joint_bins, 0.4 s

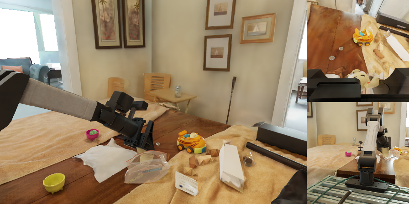R joints 8 134 105 -9 14 -7, 609 38 58, 79 -13 -60, 3 -97 24, 67. Camera 209 -451 427, 64 72 -28, 75 -66 1

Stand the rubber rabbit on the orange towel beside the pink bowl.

127 129 129 128 126 139 233
